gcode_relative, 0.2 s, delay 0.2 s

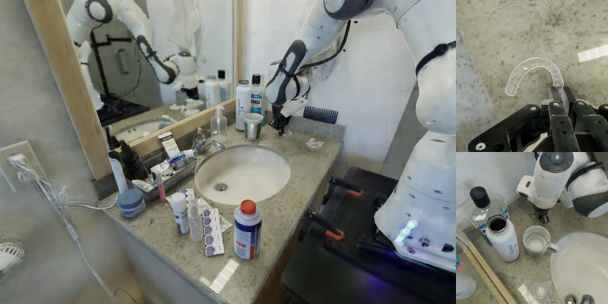R 540 -363 15, -6 -20 -98, 27 94 -21, 8. Camera 93 582 499, 56 -66 -51, -77 -64 -1

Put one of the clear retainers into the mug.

G91 G1 X4.3 Y31.9 Z36.5 A1.7 B-3.6 C-5.0 S0.0
